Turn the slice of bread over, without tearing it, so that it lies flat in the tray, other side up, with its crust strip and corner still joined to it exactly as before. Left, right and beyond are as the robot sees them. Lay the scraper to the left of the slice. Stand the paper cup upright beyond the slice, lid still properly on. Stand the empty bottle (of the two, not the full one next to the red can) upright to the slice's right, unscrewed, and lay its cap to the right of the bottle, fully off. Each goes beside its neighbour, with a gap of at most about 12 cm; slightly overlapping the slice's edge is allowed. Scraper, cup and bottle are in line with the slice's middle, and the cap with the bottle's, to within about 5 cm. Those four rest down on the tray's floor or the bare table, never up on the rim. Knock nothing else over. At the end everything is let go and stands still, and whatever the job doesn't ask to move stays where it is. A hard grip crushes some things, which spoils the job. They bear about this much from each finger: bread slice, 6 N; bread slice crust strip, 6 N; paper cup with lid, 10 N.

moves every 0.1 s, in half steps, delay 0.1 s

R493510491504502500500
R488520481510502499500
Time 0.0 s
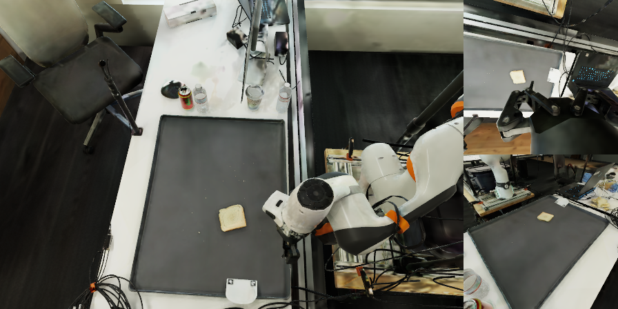C564 R536735292494600492511493401088e651651339

R473542460523504500460
R455560443535508500460
R430586414548510498460
R413606392555512498460
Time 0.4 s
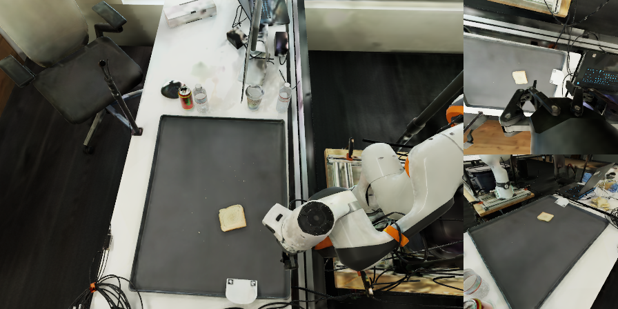C564 R534742287494599508509509401067e640649334

R398620374559514495463
R398624367555516493473
R414596395538516490482
R415602396537518489492
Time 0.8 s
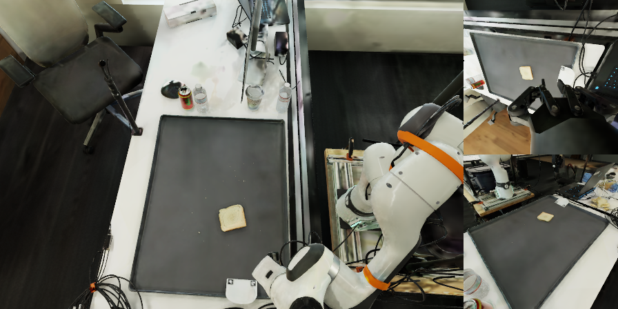C564 R524756271492592539505539408030e609651324

R414610398544520489500
R414618386551520493500
R419630379550520495500
R436604408537516497500
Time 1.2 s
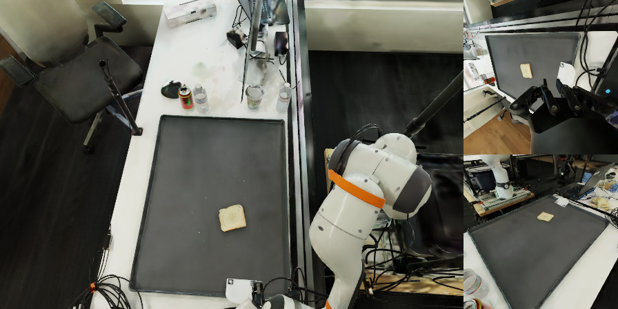C564 R515772259498580560503560420030e578668312

R436600427528516500500
R439590447521514501500
R450580467515512502500
R461580479509508501500
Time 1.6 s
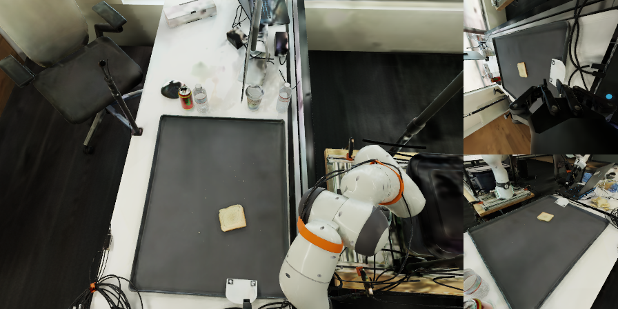C564 R508789250502572569499569428030e566691296

R474562489506506501500
R478542494503504502500
R483516497
R486500496
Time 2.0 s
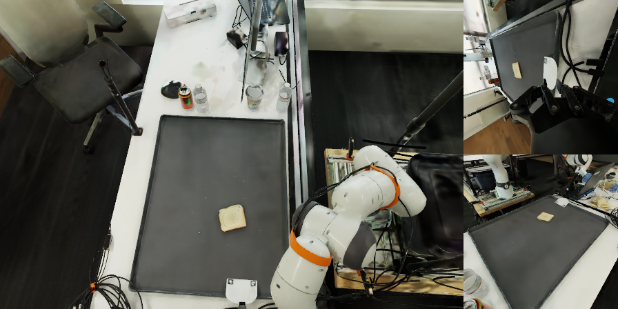C564 R506800249504571570499570429030e563700291

R489490496
R490490497
R492490498
R493492500
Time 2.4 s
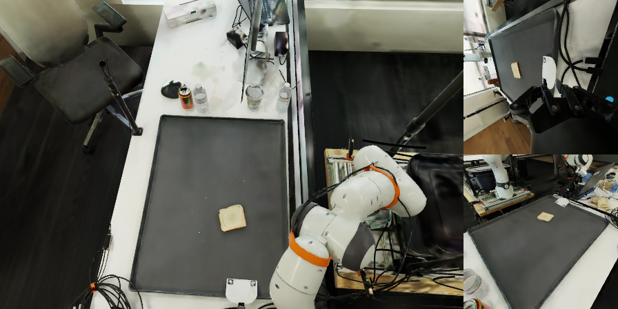C564 R506799248504572569498570428030e563701291

R495494501
R496496502
hold
hold
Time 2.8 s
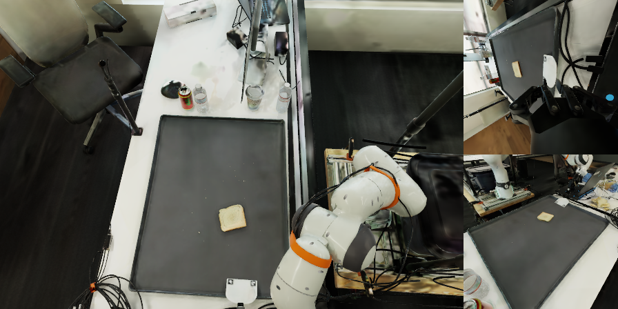C564 R505798248503571570497570429030e564702291

hold
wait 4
R500506500
R500514500503500499500
R502530501
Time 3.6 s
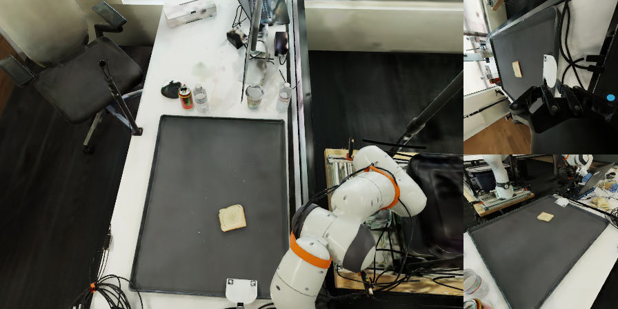C564 R505799249503571571497571429030e564703290

R502542504
R502552508503500499500
R500558512
R499550513
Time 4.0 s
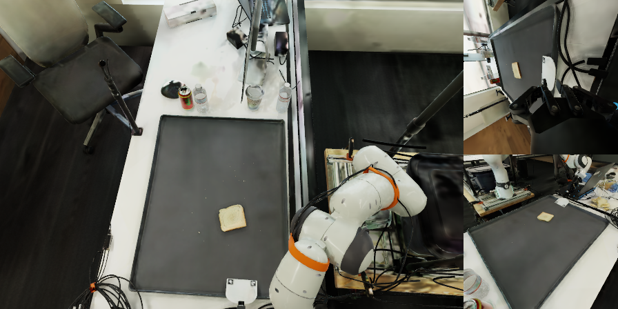C564 R506805251504568573498573432030e563705289

R496542514
R496528519
R498518522
R500512523
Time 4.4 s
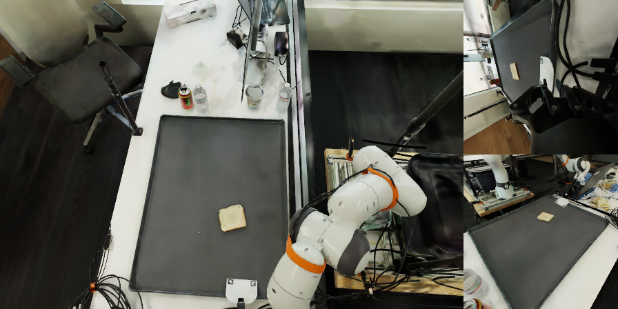C564 R506810253504568574498574432030e562708289

R500506523
R502500520
R503496514
R504492509
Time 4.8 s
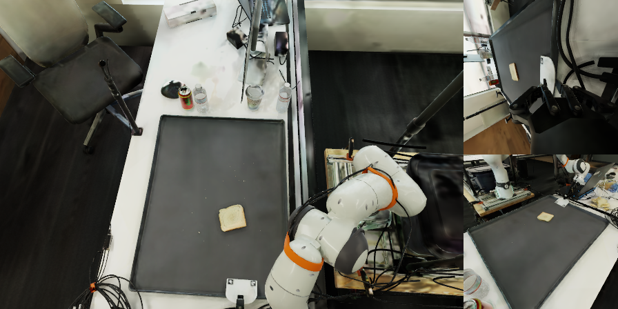C564 R505811255505568573498574432030e562707291

R505492508
R504488509
R506486513
R512486519
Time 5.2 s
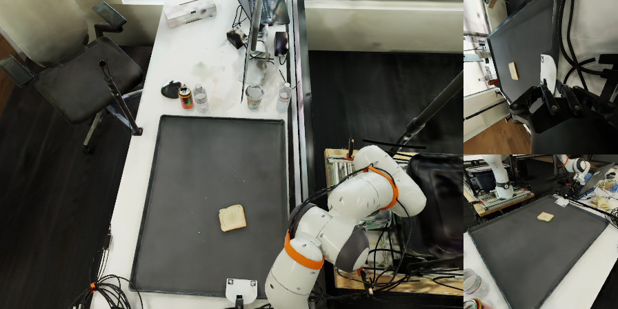C564 R503809255503569572496572431030e562704292

R518492520
R521494520502500497470
R523496521500500496470
R522498518500500496472
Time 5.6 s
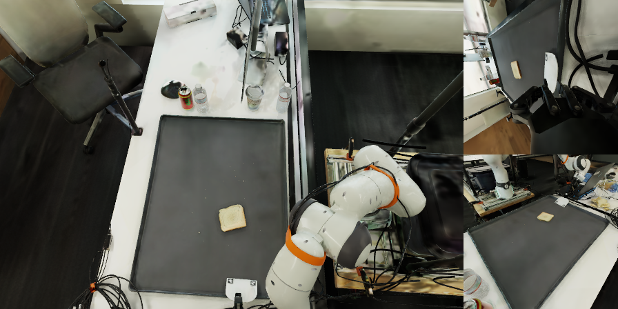C564 R503806257502569572496572431018e562701293

R523498516500500496482
R523502512500500496492
R523506509
R522510506
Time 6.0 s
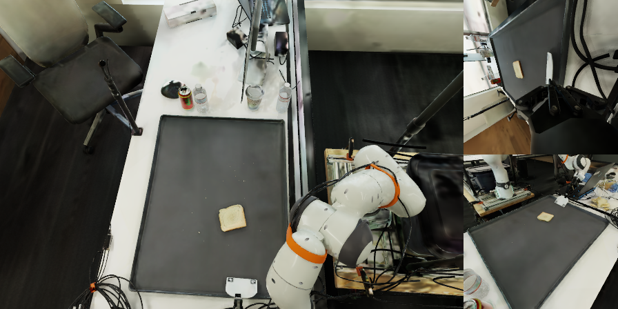C564 R503804258502569572496572431002e562699294

R523512504
R523512504
R520510502
R515506502
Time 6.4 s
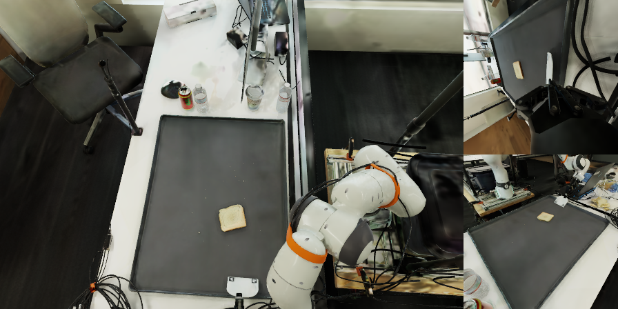C564 R504805259502569573497573432002e562699295

R511504502
R509504501
R505504499
R504504498
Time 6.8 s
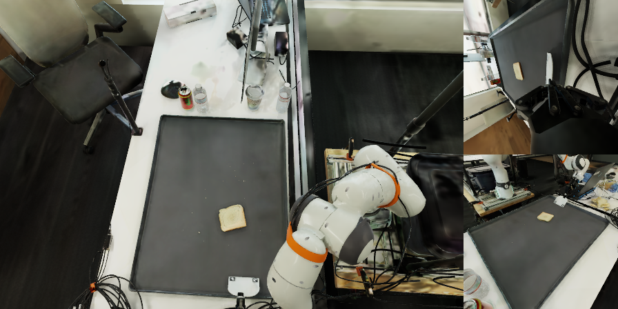C564 R505805259503569572497572431002e562698295

R503504499
R503504499
R503504499
R501504498
R501504498
R503498502
R503492507
R503474518
R502456532498498499498
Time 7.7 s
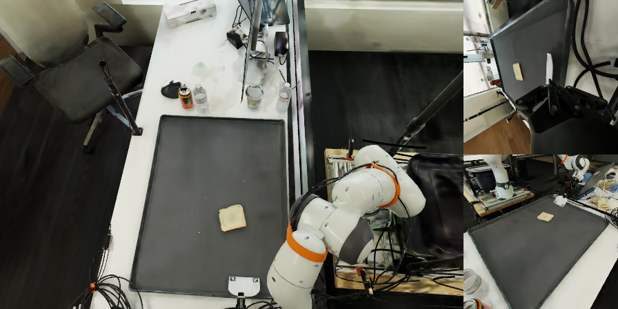C564 R506805260505569572497572431002e562696297

R497436556486494501498
R492418576474488501498
R490412610456482499498
R491410639443474498498
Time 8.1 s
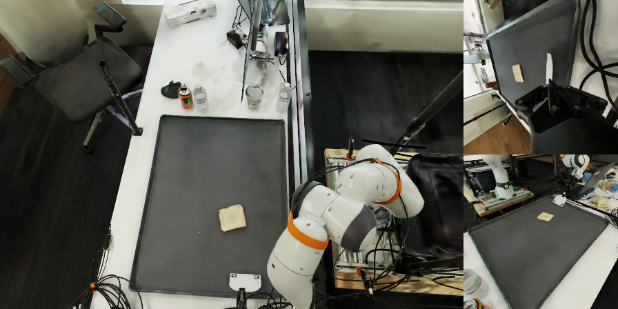C564 R506800265505578562499562422002e565684308

R494418662436470499498
R508430677436466499498
R526454683438464498498
R528470671440464499498
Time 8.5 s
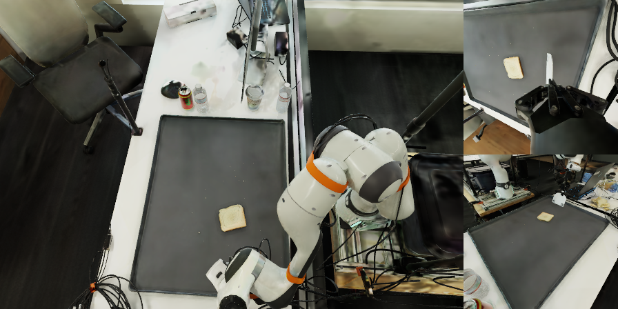C564 R501790286503596527509527404002e577662329

R518472618459470503498
R504480586468474507498
R497492556470474508498
R493506531478476506498
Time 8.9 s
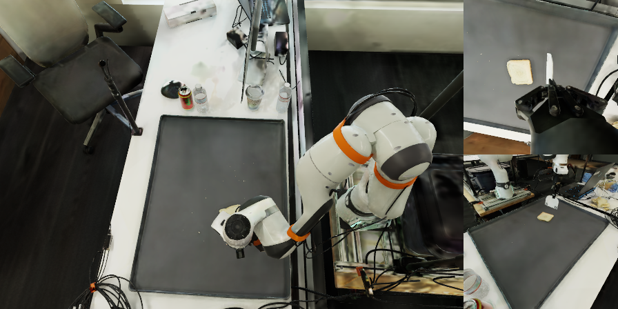C564 R504790304502600503516503401002e590653338

R489516519487480506498
R486514503495482504498
R484512488498484503498
R480504483498486503498
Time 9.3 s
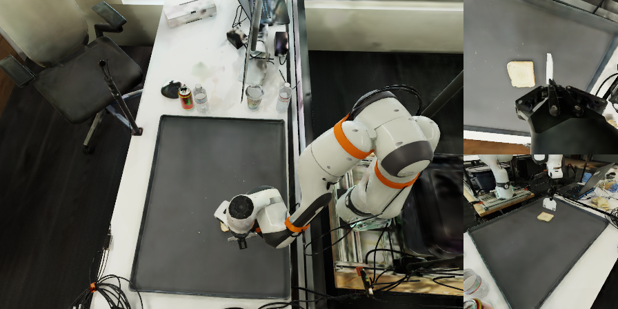C564 R506793309501600498519498402002e591653340

R476500486500486504498
R476496486500486504498
R477496488500486504498
R477494488500486504498
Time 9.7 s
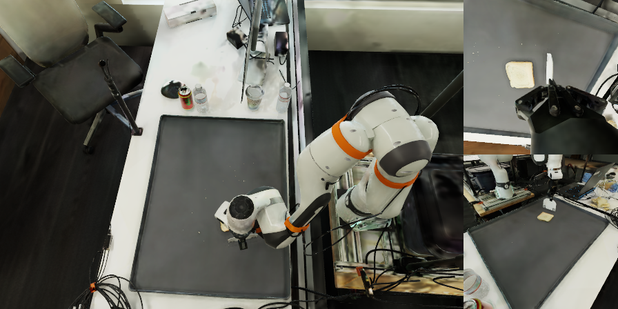C564 R506794308501600498519497402002e590653340

R477494488500486504498
R480496490501488503498
R482496491501492503498
R487498495
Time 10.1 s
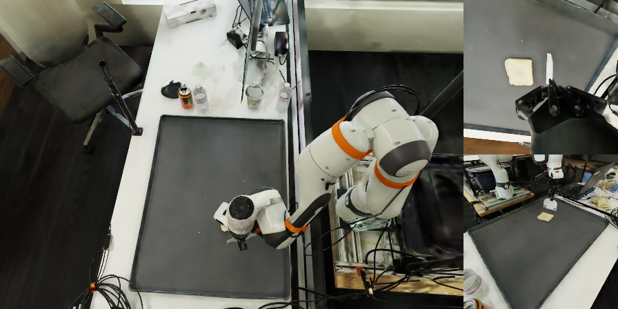C564 R504793307499600497523498403002e590653340

R492500498
R496502502
hold
hold
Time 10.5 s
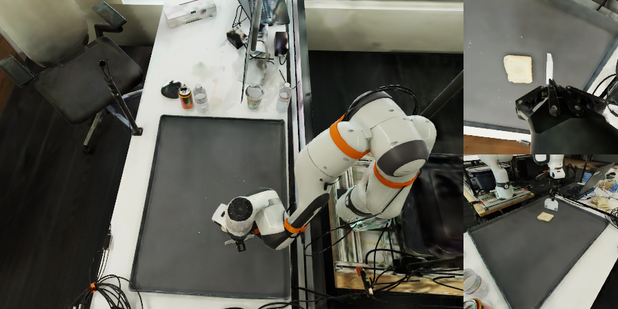C564 R503793306499600497525498403002e589654340

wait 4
R502500501
R502502501
R503506499
R503512499
R503516499
